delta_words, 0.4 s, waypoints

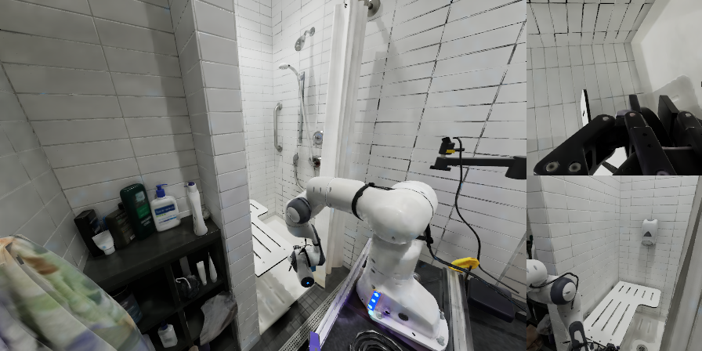R 188 899 945, -1 27 96, -3 96 -27, 25. Camera 575, -1 33 94, 100 4 0

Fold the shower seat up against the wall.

R right 3 up 48 away 6 tipaway 5 tipright 5 close 25
